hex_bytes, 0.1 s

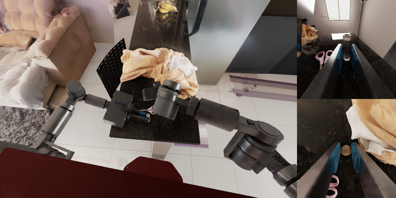R 36 584 376, -9 88 46, 98 0 19, 21. L -14 571 255, 95 21 -24, -25 1 -97, 15. Base. Head 10 59. Camera 600, 0 85 52, 100 0 0

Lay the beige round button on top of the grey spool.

84780E7A27F880D801C5C800800800800800800E18800800800800800
